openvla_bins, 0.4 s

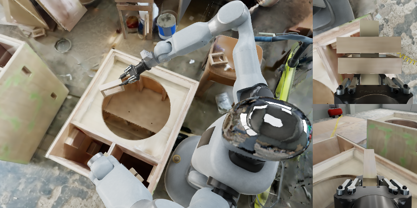R -198 -117 1135, -81 47 35, -37 -87 33, 31. L -162 321 938, 0 36 93, -72 65 -25, 39. Camera 1875, 0 -36 -93

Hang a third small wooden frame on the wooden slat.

124 158 109 127 124 118 0 128 128 128 128 128 128 0
